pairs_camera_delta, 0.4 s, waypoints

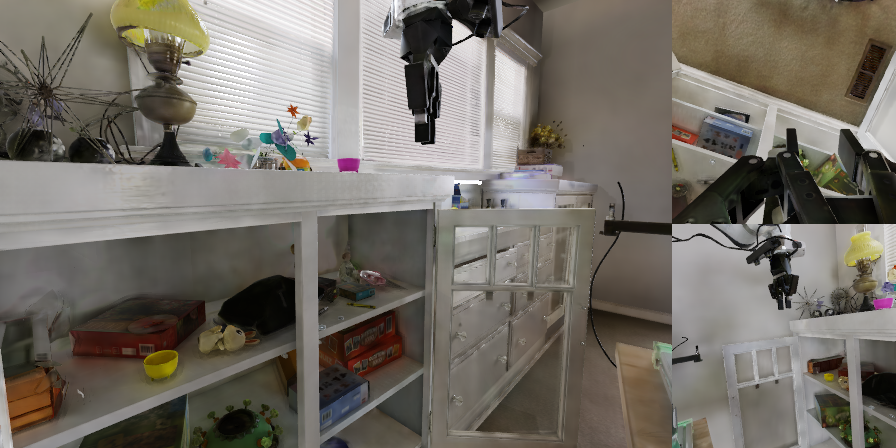R 138 -136 502, 4 99 13, -46 13 -88, 36. Camera -35, -1 -99 -11

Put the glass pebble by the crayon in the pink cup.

position x=-30 y=+134 z=+113 rotation rx=+3.4 ry=+8.7 rz=+7.1 grip=+1
